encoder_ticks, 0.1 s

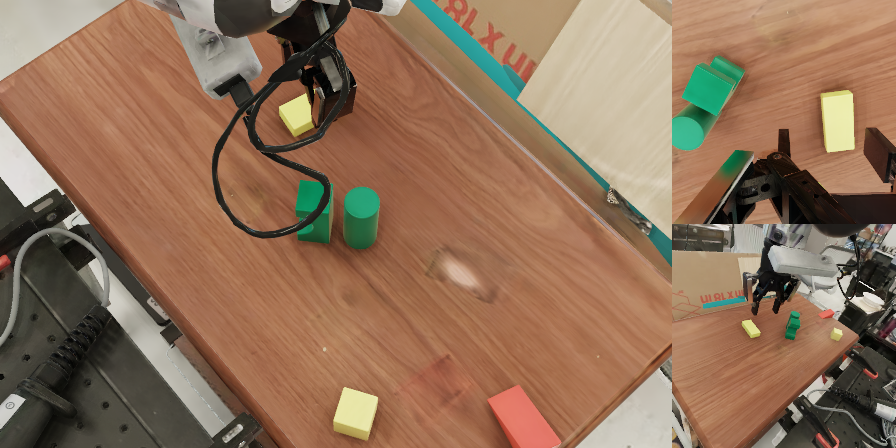R joints -16 27 23 -121 -23 147 38, 574 74 80, 2 -1 -100, 25 97 -1, 58. Camera 290 -321 812, 27 34 -90, 78 -62 0
1868,2361,2305,669,1787,3719,2481,58

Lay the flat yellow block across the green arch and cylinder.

1872,2422,2311,724,1775,3708,2432,58
